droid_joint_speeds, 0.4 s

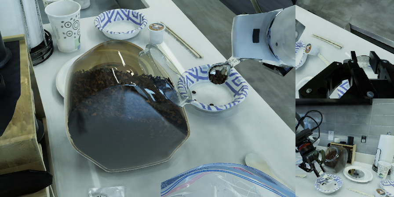R joints -4 1 28 -142 -55 109 11, 423 -6 124, 10 -80 -60, -71 36 -60, 29. Camera 590 610 503, 5 -76 -65, -100 -7 0

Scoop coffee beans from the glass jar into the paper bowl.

[0.16, 0.18, 0.07, -0.13, -0.50, -0.29, 0.09, 1.00]
